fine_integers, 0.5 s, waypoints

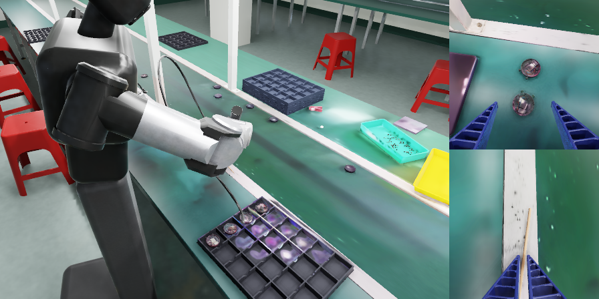R 370 101 16, 3 54 -84, 90 34 26, 11. L 95 365 74, 58 34 -74, 50 -86 0, 75. Camera 82 -803 788, 24 76 -60, 95 -30 0
37014,10131,1601,-14976,-23375,-7119,1139,9480,36490,7423,-26727,-7220,-10254,7465

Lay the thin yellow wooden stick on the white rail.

36640,9565,5482,-14991,-23339,-7112,2298,9500,36495,7386,-26727,-7282,-10181,7482
